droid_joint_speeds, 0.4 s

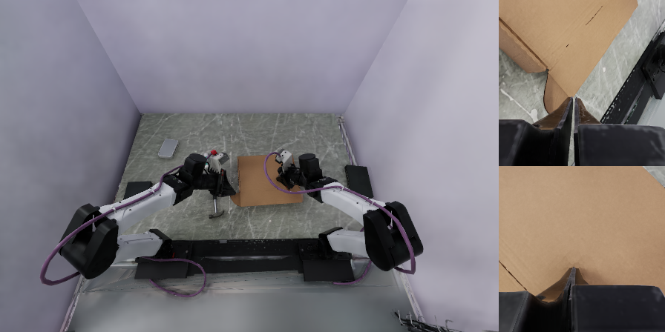R joints 20 73 30 4 -23 -20, 282 -142 79, 53 61 -59, 77 -64 2, 0. L joints -33 72 35 -3 33 -21, 204 49 123, 24 -82 -53, -56 -56 61, 5. Camera -124 5 855, 52 -3 -86, -2 -100 2

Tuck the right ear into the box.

[0.01, 0.00, 0.00, 0.00, 0.01, 0.00, 1.00, 0.00, 0.00, 0.00, 0.00, -0.02, 0.00, 0.95]
